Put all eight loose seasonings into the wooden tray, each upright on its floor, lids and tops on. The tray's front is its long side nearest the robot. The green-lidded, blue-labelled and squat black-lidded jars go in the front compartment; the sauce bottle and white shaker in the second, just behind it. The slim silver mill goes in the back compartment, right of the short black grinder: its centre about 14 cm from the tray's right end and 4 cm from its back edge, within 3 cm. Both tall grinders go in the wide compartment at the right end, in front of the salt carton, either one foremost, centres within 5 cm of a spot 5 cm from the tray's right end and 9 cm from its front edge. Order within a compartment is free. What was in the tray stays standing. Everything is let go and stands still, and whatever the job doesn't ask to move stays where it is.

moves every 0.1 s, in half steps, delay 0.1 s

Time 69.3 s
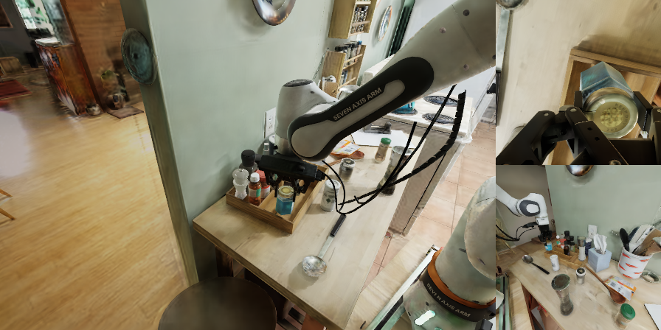C535 R528629391501600498409501542053e608504329

R515502515504524502490
R504498506504514500490
R502496504504508500490
R502496504504506500490
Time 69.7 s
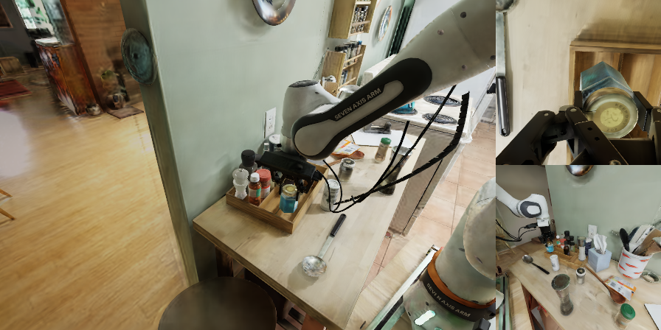C535 R530630394500600498415501553052e609504329

R502496504504506500490
R502496504
R502496504
R502498502
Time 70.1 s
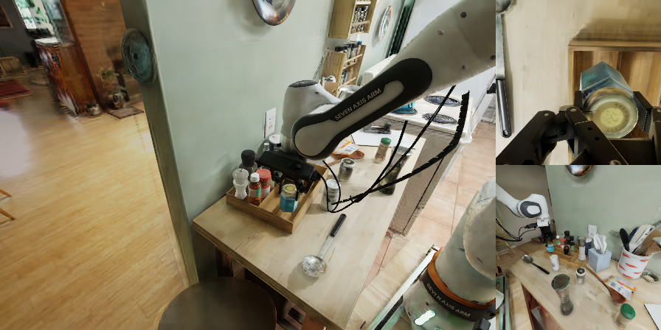C535 R530630394500600499417501556052e609504329

hold
hold
hold
hold
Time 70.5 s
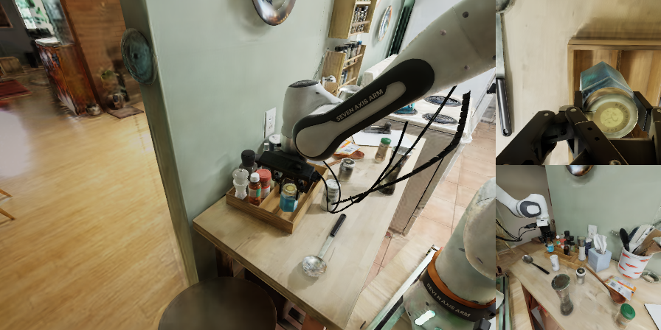C535 R531630394501600500417500556052e609504329

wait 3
R498510498
R496522496
R500526494
R503526492
R504520496
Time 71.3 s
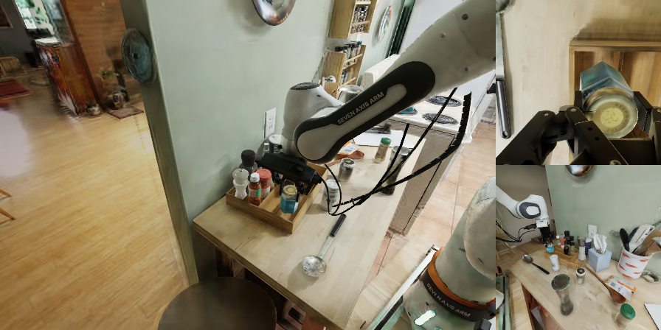C535 R531632393500600500417500555052e609504329

R500514498
R498510500
R496508502
R496506502
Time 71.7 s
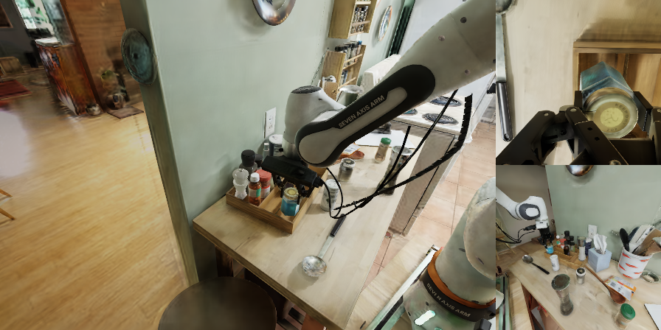C535 R532633393500600500417500555052e609504329

R496506502
R496520502
R494534502
R496542502
R496542502
R498536500
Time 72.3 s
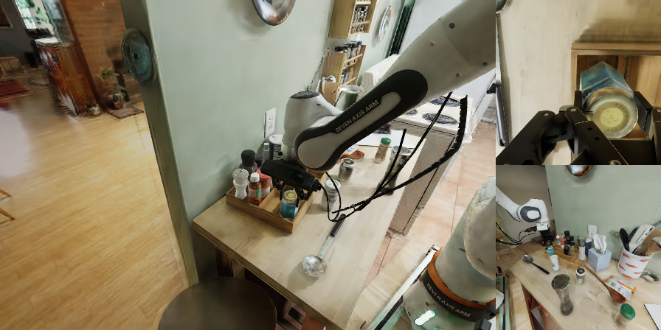C535 R531637393500600500417500556052e607504331

R498528500
R498524500
R498516500
R498516500
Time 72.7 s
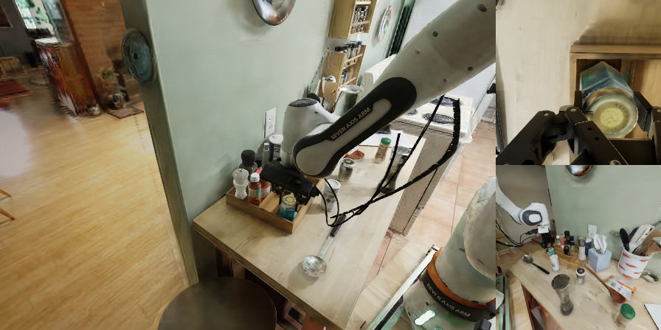C535 R531641393500600500417500556052e604505334

R500516500
R500516500
R500512500
R500508500
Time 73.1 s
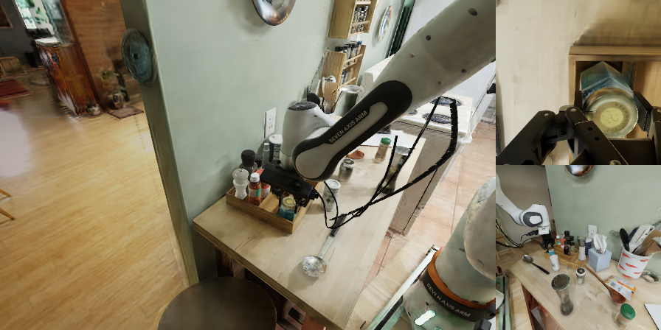C535 R531644393500600500417500556052e603505335

hold
hold
hold
R500502500500500500514
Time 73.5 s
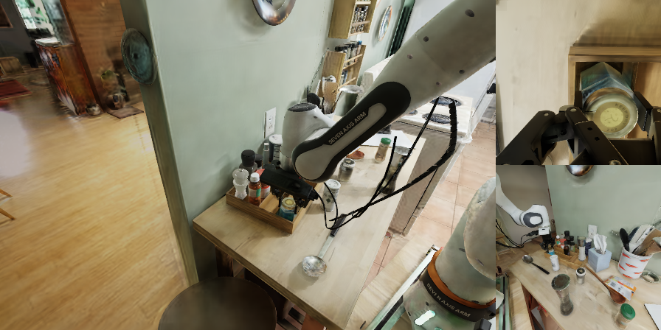C535 R531644393500600500417500556052e602505335

R500502500500500500511
R500502500500500500511
R500502500500500500505
hold
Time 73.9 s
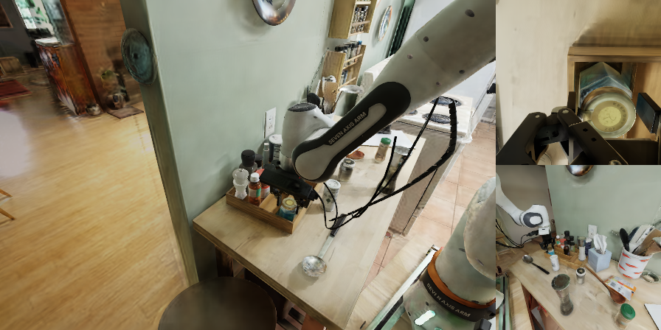C535 R531644393500600500417500556064e602505335

hold
hold
hold
hold
hold
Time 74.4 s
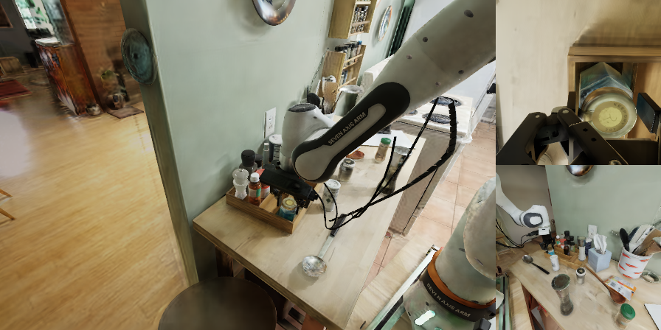C535 R531644393500600500417500556064e603505335

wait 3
R502460498
R502420498
R508382497
R514356493
R529348488498500500512
R545352481498498500512
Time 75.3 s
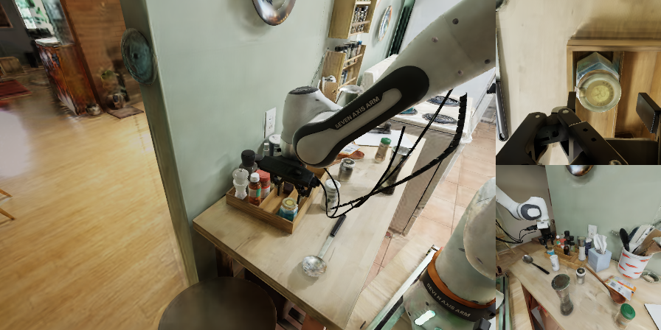C535 R531631394501600501417500556065e609504329

R560362476496498500511
R572372471496496502500
R556410476494496502500
R537444479494494502500
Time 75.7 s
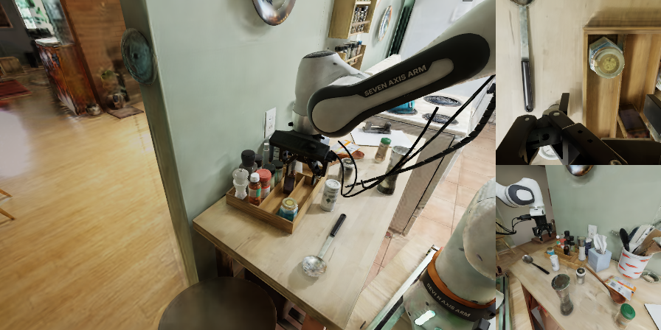C535 R539610393501600503418499557077e621504317

R521476480494494502500
R511496483492494501500
R509500485492494501500
R507498485492494501500
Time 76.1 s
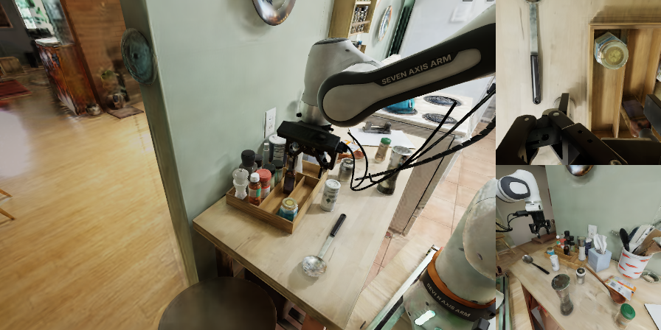C535 R541607392501600503418499557077e625505313

R503496488494496502500
R501494490496498502500
R499494492
R500494494
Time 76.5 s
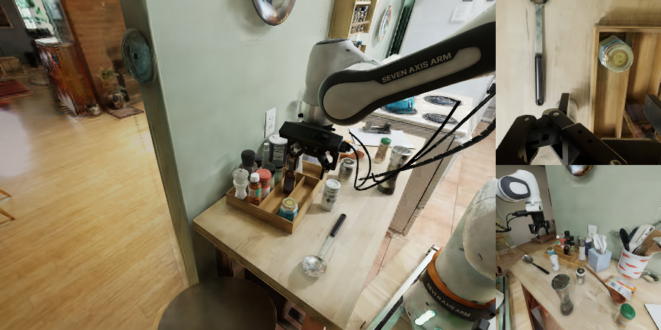C535 R542607391501600500417500556077e626505313

R498496496
hold
hold
hold
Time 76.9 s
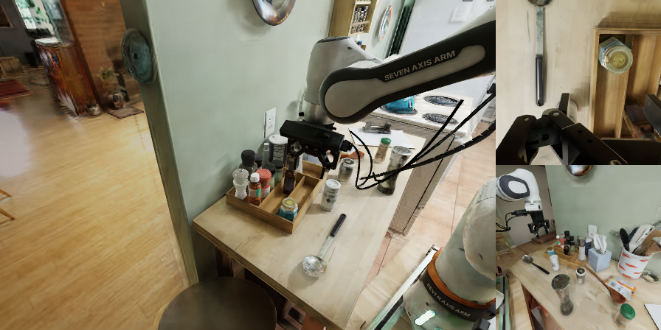C535 R541607390500600500417500555077e626505313

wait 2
R510508531498508502500e485496513
R544526615496524502500e453490547
R610554723496548504500e419486596
R595552704496542504500e421488594
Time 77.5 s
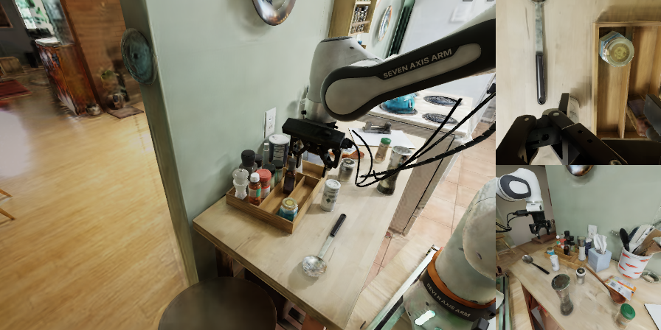C535 R545607396499600499421499561077e625505315

R665580761498552500500e408494643
R613564684500536498500e430498617
R686584715502548494500e438510647
R633562653502532494500e456512613
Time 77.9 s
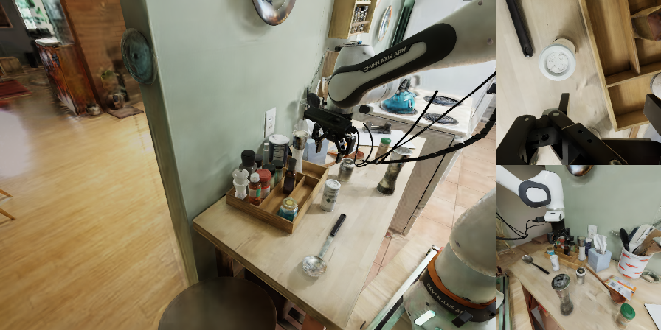C535 R569616428496600498439499579077e617504328

R688574661503538492500e467520627
R672566630503532492500e478522612
R623548593503522492500e484518583
R562530560502510494500
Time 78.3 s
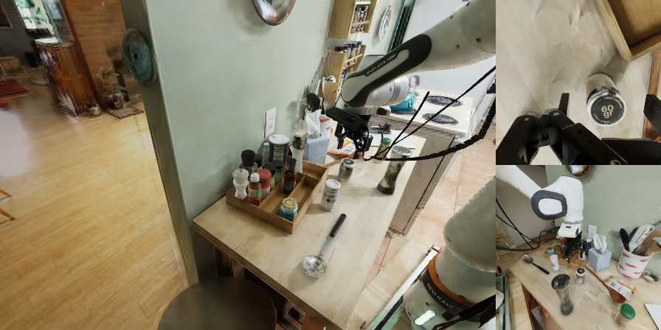C535 R599627448498600499458500591077e613505342

R513514537
R494506527
R493504521
R495504518
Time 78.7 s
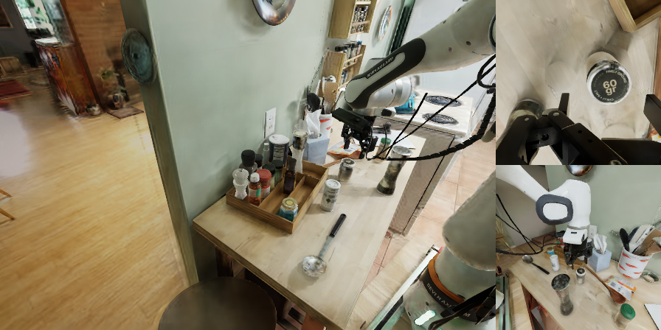C535 R601628451499600499459501591077e612506346

R497506516
R499506512
R503504508
R504502504
